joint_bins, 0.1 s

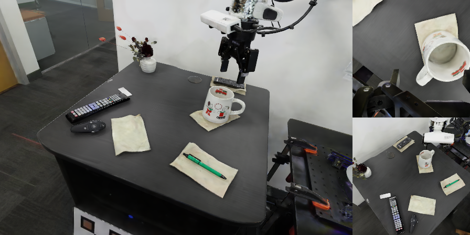R joints 7 -4 -18 -138 2 131 127, 463 -75 188, -4 8 -100, 65 -76 -9, 87. Camera 444 525 481, 22 -74 -63, -93 -35 9

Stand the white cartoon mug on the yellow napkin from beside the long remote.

128 128 128 128 128 127 128 255
